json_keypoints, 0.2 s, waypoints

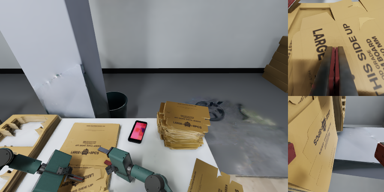R 553 182 90, 47 87 -16, 9 14 99, 86. L 469 274 54, 2 -75 -66, -100 -3 -1, 0. Base. Camera 204 -1 682, 81 0 -58, 0 -100 0
{"right": {"points": [497.1, 77.3, 109.4, 548.6, 174.1, 37.6, 557.6, 189.0, 141.7]}, "left": {"points": [465.7, 364.3, 133.4, 458.7, 274.2, 53.8, 478.7, 274.8, 53.9]}, "base": [0.0, 0.0, 0.000]}

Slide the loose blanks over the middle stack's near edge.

{"right": {"points": [497.0, 77.3, 109.4, 548.5, 174.2, 37.4, 557.7, 189.0, 141.9]}, "left": {"points": [454.8, 367.0, 133.4, 447.9, 276.8, 53.9, 467.9, 277.5, 54.0]}, "base": [0.0, 0.0, 0.001]}
